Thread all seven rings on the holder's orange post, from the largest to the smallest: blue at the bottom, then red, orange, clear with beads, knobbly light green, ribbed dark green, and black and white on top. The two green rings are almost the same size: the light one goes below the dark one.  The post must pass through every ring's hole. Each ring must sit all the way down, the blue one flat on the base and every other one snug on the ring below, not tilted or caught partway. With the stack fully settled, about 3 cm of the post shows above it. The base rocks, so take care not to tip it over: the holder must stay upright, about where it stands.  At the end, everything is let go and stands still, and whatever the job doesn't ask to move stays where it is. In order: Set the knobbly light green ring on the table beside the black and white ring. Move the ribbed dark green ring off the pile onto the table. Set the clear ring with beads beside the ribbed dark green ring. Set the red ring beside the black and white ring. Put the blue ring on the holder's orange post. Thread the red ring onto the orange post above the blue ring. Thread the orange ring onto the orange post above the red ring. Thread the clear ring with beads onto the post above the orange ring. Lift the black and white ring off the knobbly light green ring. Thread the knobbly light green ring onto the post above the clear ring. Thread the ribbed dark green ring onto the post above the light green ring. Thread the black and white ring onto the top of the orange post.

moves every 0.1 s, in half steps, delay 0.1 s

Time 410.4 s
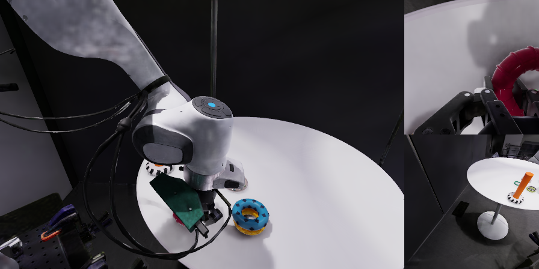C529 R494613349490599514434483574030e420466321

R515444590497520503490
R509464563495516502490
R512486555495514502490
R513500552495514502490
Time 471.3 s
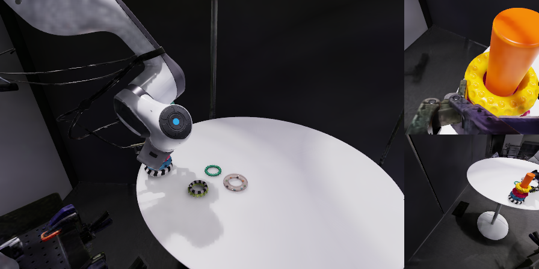C529 R455595406464561571590501544084e410463326

R509520512503496497514
R509516510501496496505
R509512510501496496505
R509512512501496496500
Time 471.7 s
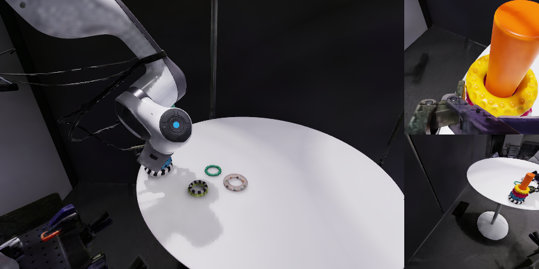C529 R455596406464561571590502544088e411463327

R509512512501496496500
R507512509
R506510508
R505506504
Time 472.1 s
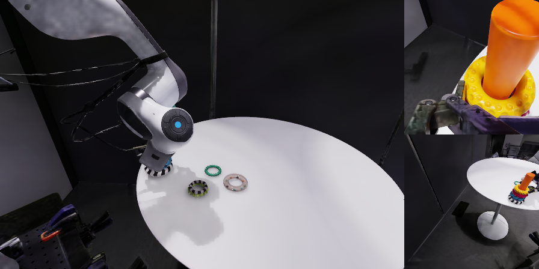C529 R456597407464561570589500546088e412464328

hold
hold
R503496497
R501496496
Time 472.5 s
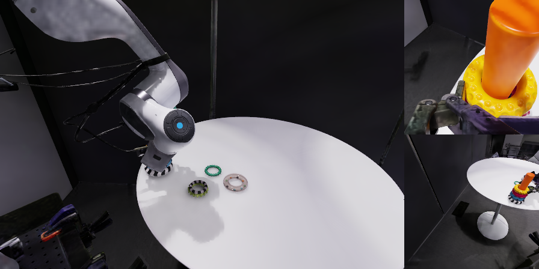C529 R456598407464561570589500546088e413465328

R501496498
hold
R498496499
R498496499
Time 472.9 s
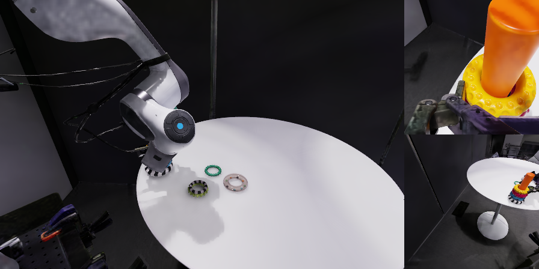C529 R456598407464561571589500546088e413465328

R498496499
R496496499
R496498499
R496496499
R496498499
R496498499
R496498499
R503494484
R511490470
R537490456
R556490444
R566492441
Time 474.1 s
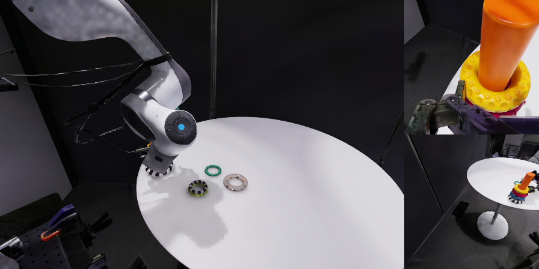C529 R461597403466561571590499544088e414465327

R577500445
R583508453499494504500
R588520457499494504500
R563526472496492505500
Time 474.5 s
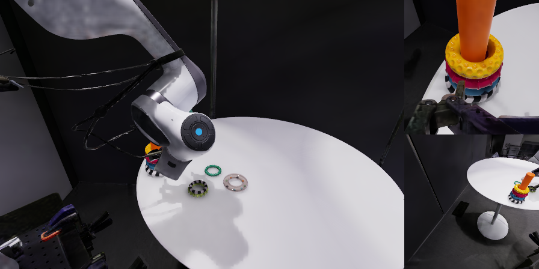C529 R472595396468561573590497543088e417466325

R565532472496492505500
R571534472496492505500
R584534466496494505500
R568530471495494507500
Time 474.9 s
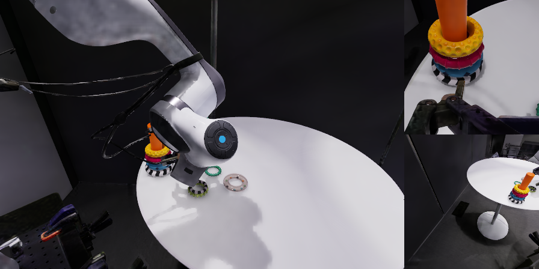C529 R481596393468561573590497543088e422469325

R571532468495494507500
R573532469495492507500
R584534466494492506500
R565530472494494506500
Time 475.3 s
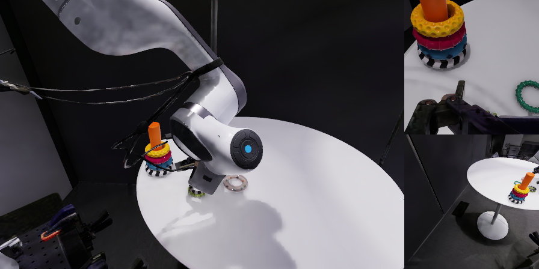C529 R493599388468560573590496543088e430474326

R570534472493494508500
R572536470493494508500
R584538468493494508500
R565536472493494508500
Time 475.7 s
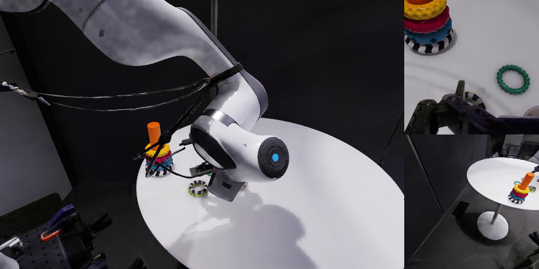C529 R504601385468560573590495543088e436480326

R567542473492494510500
R571546474490494509500
R575546476490494509500
R563542478491494507500
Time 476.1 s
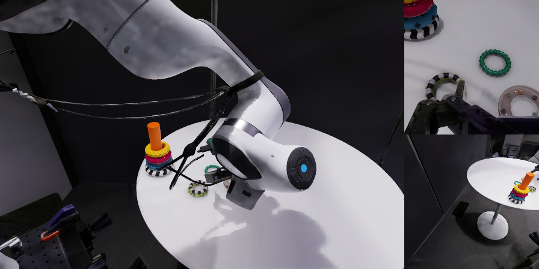C529 R515603382468560573590496543088e442487325

R552548485493492508500
R540552489491492507500
R530552494490492509500
R523550495490494509500
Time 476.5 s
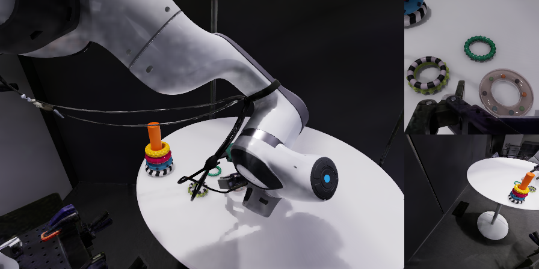C529 R522608380468560573590496543088e447494325

R518544496491494507500
R515540495493494508500
R513534494493494508500
R510532495493494508500
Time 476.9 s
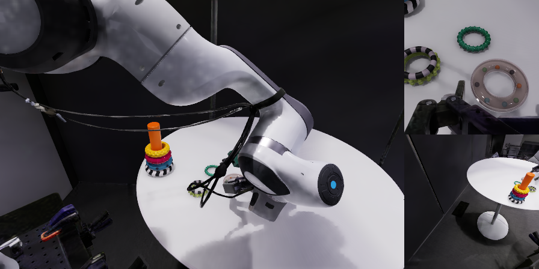C529 R525611380468560573590496543088e450499325

R510532495493494508500
R508530496493494508500
R503528497493494508500
R499524496493494508500
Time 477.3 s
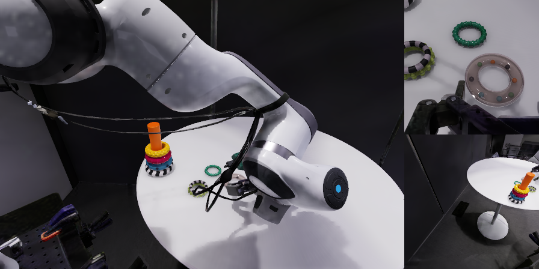C529 R527613380467560573590496543088e451502325

R495520496493494508500
R493518495493494508500
R491518495493494508500
R491518495493494508500
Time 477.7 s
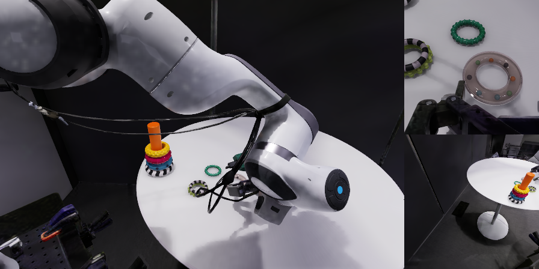C529 R528614380467560572590497544088e452503325

R495516496494496506500
R497512497494498504500
R499508497
hold
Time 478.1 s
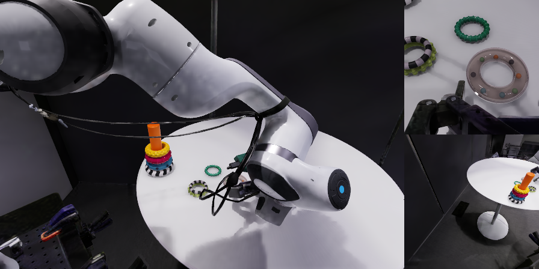C529 R527616380464561570589501545088e453505325

hold
hold
hold
hold
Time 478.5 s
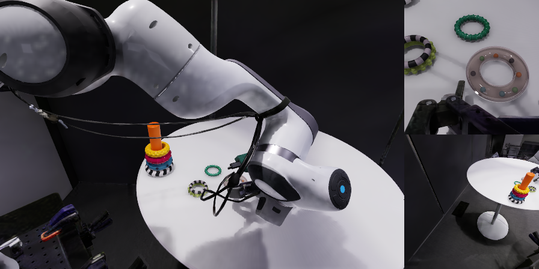C529 R527616380464561570589501546088e453506326

hold
hold
hold
hold
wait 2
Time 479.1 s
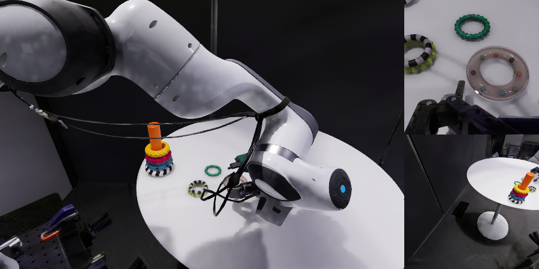C529 R527616380463562570589501546088e453506326

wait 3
R492504512
R485510524
R482514532
R482516532
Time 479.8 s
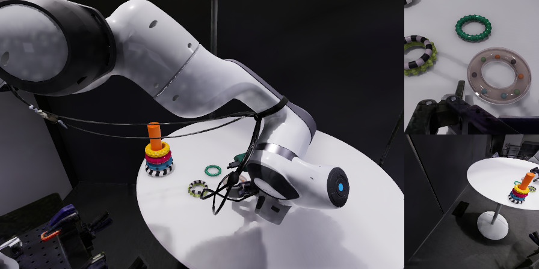C529 R525617382462562569588502547088e452506327

R490514528
R497512520501504496500
R503510516503506497500
R505508510503506497500
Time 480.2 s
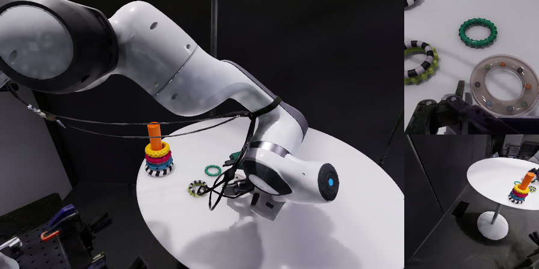C529 R523618384461562568588502548088e452506328

R507506509503506497500
R507506509503506497500
R507506509503506497500
R507506509503506497500
R506504508503504497500
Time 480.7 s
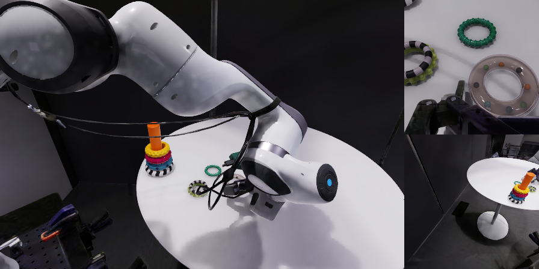C529 R523618385462562569588502547088e452506329

R502502505
R501500503503502499460
R501498498503500499460
R501496498503500499460
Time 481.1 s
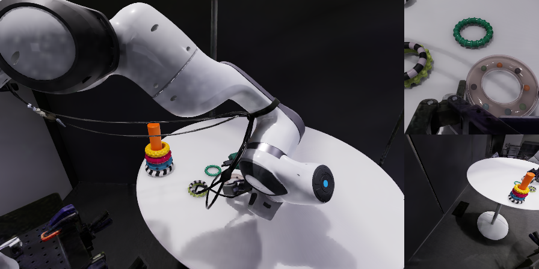C529 R524619386463562570589501545084e452506329

R501496498503500499460
R501498498501500498460
R500498500500500500460
hold
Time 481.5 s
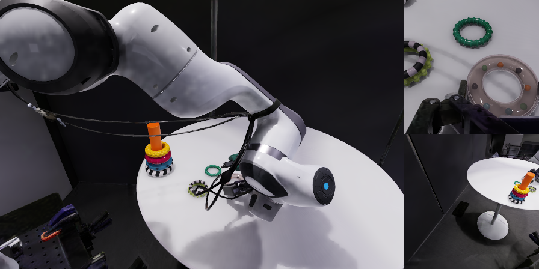C529 R524619385464561570589500545084e452506328

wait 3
R498486499
R498474499
R482444502
R464416506
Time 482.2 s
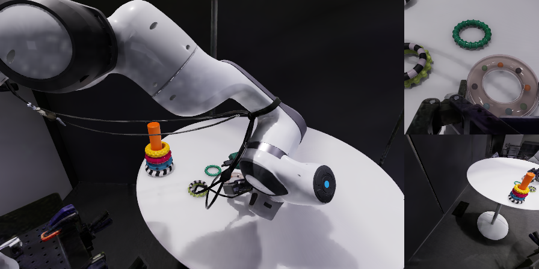C529 R524617386464561571589500545084e451504328

R438394512
R416380515
R400378518
R391382514495500502490
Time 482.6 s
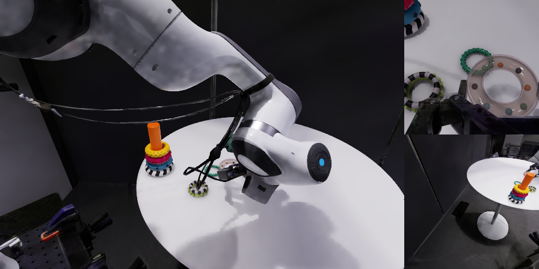C529 R518603389464560572589498546084e445492327

R386390510493500502490
R384398510493500502490
R381404511493502502490
R383406513493502502490
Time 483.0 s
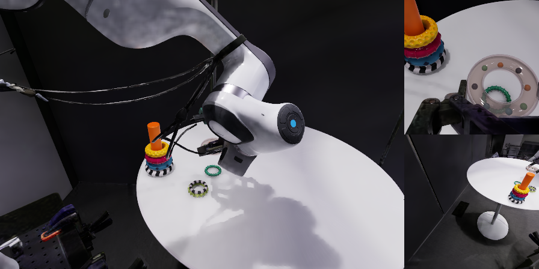C529 R501584394464559572588498547084e429475325

R380412515493502502490
R379414518493502502490
R390428518493502502490
R398440517493502502490
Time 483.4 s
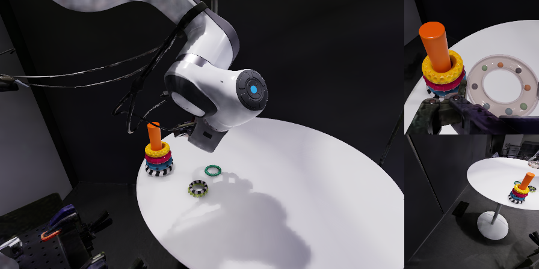C529 R484571399463559572588498547084e414464321

R412450515493504502490
R416460517493504502490
R421468521496504501490
R427472521
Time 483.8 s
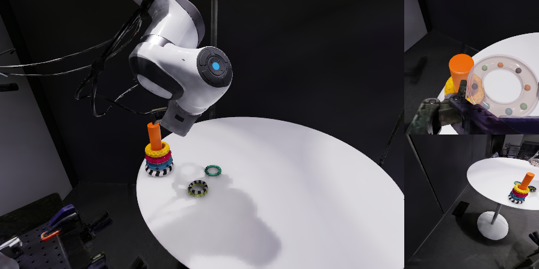C529 R469565402463560571588498547084e403458316

R446476519
R460488518
R472498518499506502490
R479506518499506504490
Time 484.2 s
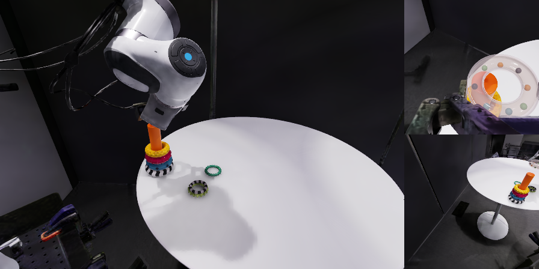C529 R461564404463561570588498548084e396456313

R485508518
R491504518
R496500518
R498498518
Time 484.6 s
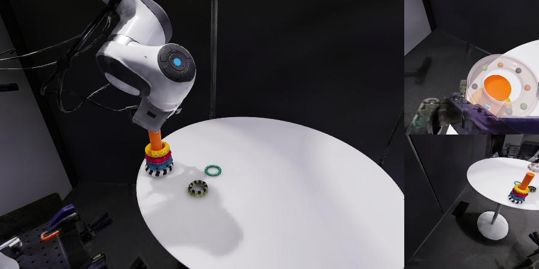C529 R456567405463561570588500547084e395456312

R498498518
R498498518
R500496517
R505492515
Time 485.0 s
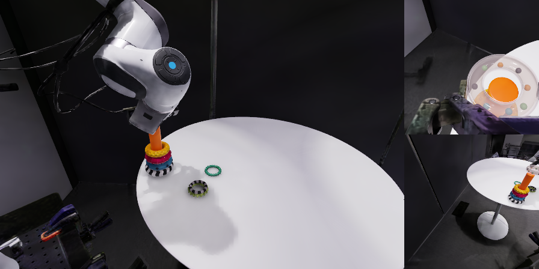C529 R454569406463561570589500547084e394456313

R511490512
R512488513
R513488511
R513490511
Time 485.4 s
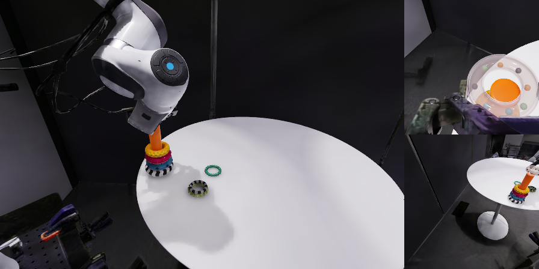C529 R453569406463561570589500546084e394456313

R512492508
R510494508
R509496505
R508500503
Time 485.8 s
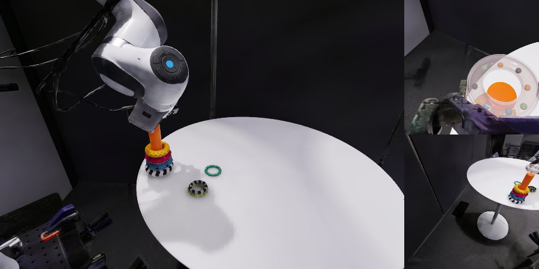C529 R454567407464561571589499546083e394455312

R504502501
R502504501
R502504501
R499504502
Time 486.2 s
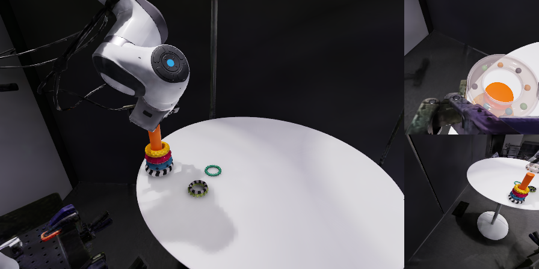C529 R455567407465561571589499545083e394456312

R499504502
hold
hold
hold
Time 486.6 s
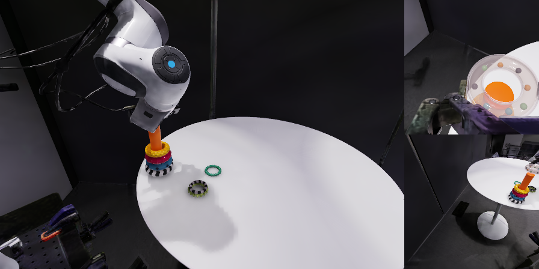C529 R455568407464561571589499545083e395456313

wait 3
R499506497496500501490
R499516496492500499490
R499520496487500500490
R500526494484498498490
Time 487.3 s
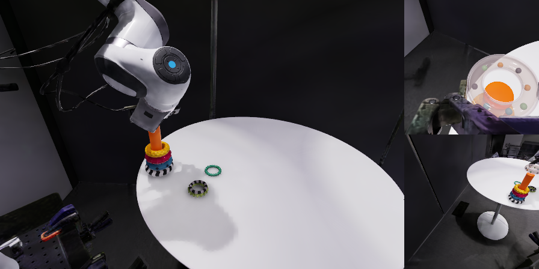C529 R455568407464561570589501545083e395456313

R502530494486498497490
R503532497489498496490
R505532498491500497490
R505534498493500495490
